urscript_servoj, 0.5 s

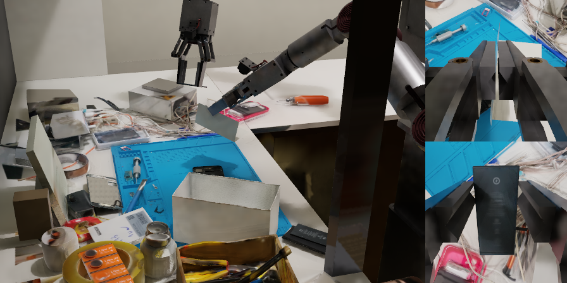R joints 21 34 -29 -85 110 58 -13, 457 -359 132, 22 26 -94, 78 -62 1, 38. L joints 33 108 -31 -77 -10 72 -48, 449 -111 153, 53 -57 -62, -69 -72 8, 2. Camera 717 917 561, -22 -88 -42, -97 24 0
servoj([0.3698, 0.5993, -0.5024, -1.4797, 1.9218, 1.0124, -0.2211]) # right
rq_move(137) # right
servoj([0.5791, 1.8859, -0.5359, -1.3412, -0.1811, 1.2645, -0.8339]) # left
rq_move(249) # left

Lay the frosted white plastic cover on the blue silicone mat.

rq_move(156) # right
servoj([0.5191, 1.9683, -0.3176, -0.9978, -0.1999, 0.8728, -0.8549]) # left
rq_move(252) # left
